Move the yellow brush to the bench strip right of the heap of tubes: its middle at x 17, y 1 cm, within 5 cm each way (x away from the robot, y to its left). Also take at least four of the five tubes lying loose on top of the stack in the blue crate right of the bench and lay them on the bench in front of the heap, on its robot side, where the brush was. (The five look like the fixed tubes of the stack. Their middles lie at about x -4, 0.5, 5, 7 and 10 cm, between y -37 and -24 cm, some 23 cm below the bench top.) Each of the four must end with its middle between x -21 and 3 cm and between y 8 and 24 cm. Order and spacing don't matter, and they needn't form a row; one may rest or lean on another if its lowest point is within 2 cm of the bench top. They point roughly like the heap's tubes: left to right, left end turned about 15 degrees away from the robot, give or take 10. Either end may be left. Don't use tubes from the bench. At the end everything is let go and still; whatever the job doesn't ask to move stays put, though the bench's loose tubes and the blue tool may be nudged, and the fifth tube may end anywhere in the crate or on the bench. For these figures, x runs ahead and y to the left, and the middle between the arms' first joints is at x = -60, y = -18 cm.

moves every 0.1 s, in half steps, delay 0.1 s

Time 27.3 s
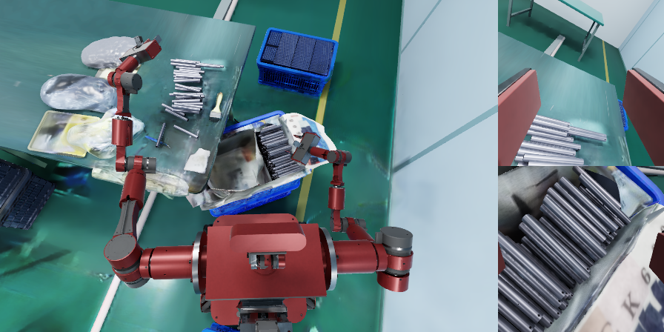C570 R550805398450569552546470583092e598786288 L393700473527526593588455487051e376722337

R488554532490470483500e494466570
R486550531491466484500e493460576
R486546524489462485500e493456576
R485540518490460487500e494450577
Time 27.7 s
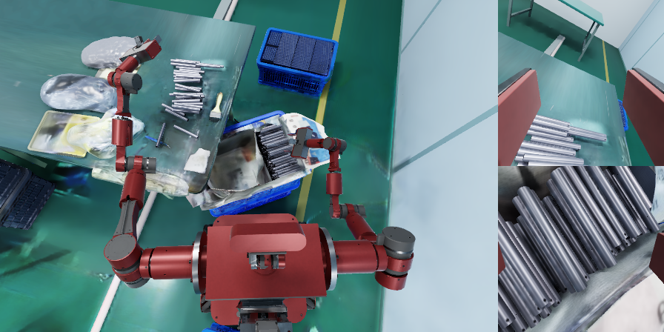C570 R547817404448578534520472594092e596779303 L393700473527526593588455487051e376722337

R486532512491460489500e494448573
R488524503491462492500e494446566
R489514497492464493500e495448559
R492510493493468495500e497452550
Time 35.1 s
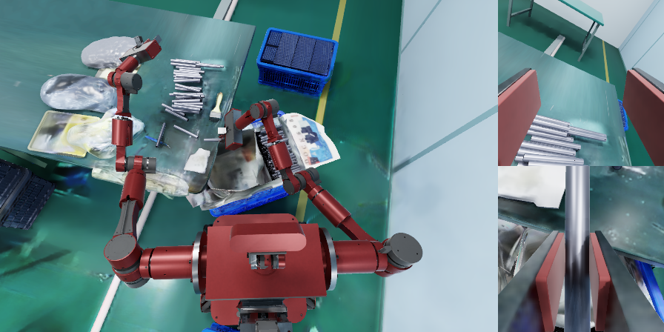C570 R459758379448585506498492600014e538729317 L393700473527526593588455487051e376722337

R401544465508528493490e449492444
R408534461510524497490e453492446
R426522464509518499490e465494455
R457514477504508500490e481496474
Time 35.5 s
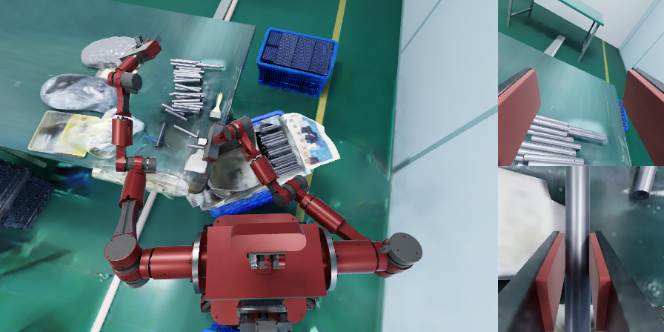C570 R440766372454586521519487597014e528728306 L393700473527526593588455487051e376722337

R482504489e491496489
hold
hold
hold
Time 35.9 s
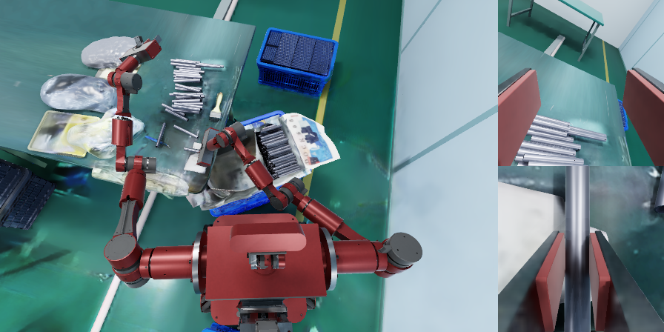C570 R436768370454586522521486597014e526727303 L393700473527526593588455487051e376722337

hold
R498504501
R496508500
R497510499
R497508499
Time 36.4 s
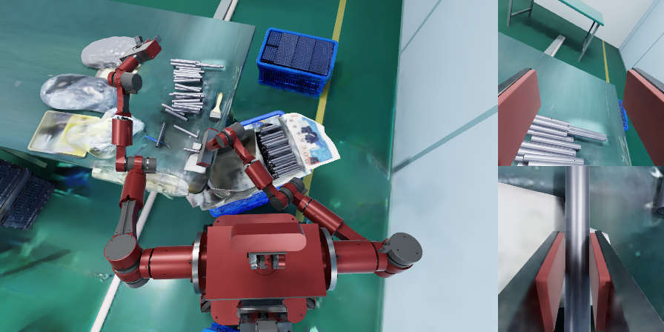C570 R435769370454586522520486597014e526727303 L393700473527526593588455487051e376722337

R497508499
R497506499
R498504501
R498506501
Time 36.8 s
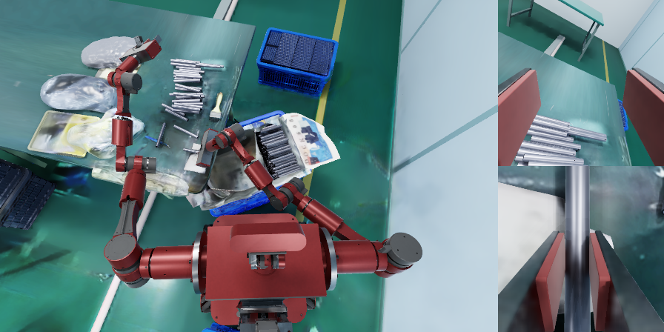C570 R434770370454586522520486597014e526727303 L393700473527526593588455487051e376722337

R497506499
R496506500
R496506500
R497506499
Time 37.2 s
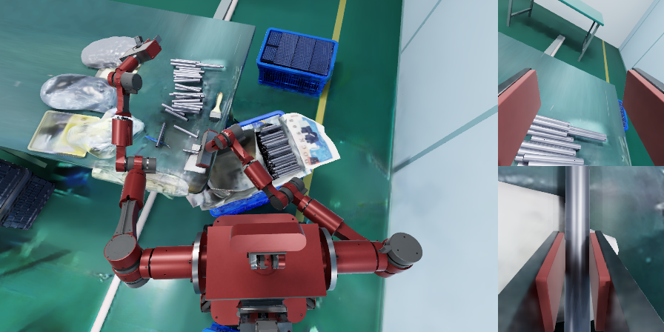C570 R434772369454586522520486597014e526727304 L393700473527526593588455487051e376722337

R498506501
R498506501
R497506499
R497504499
